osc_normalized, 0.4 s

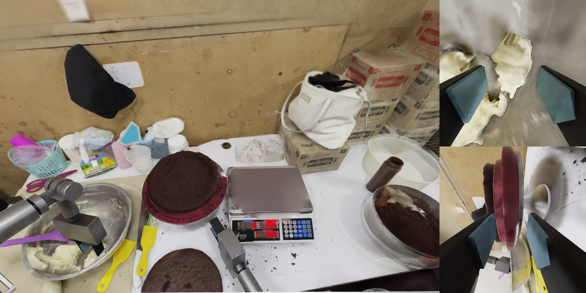R 398 24 139, 87 49 -9, -7 -5 -100, 36. L 354 462 61, -27 -8 -96, -25 -96 15, 57. Base. Camera 73 3 833, 72 0 -70, 0 -100 -1

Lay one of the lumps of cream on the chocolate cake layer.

[0.000, 0.000, 0.000, 0.000, 0.000, 0.000, 0.15, 0.001, -0.008, -0.022, -0.033, 0.076, 0.039, -0.35, 0.000, 0.000, 0.000]
